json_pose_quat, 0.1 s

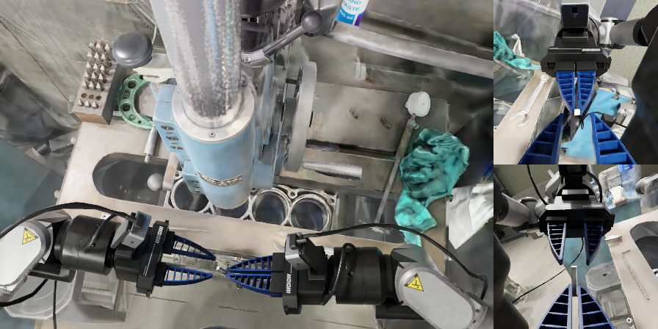R 205 16 149, -12 97 -21, 94 4 -35, 5. L 209 65 162, -2 -100 -9, -93 -1 38, 27. Camera 164 -10 878, 31 5 -95, 16 -99 0
{"right": {"position": [0.205, 0.016, 0.149], "rotation": [0.540, -0.612, -0.478, -0.325], "gripper": 0.005}, "left": {"position": [0.209, 0.065, 0.162], "rotation": [0.564, 0.608, -0.420, 0.369], "gripper": 0.027}}

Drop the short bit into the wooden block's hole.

{"right": {"position": [0.206, 0.016, 0.149], "rotation": [0.540, -0.611, -0.479, -0.324], "gripper": 0.000}, "left": {"position": [0.208, 0.061, 0.163], "rotation": [0.563, 0.608, -0.421, 0.369], "gripper": 0.015}}
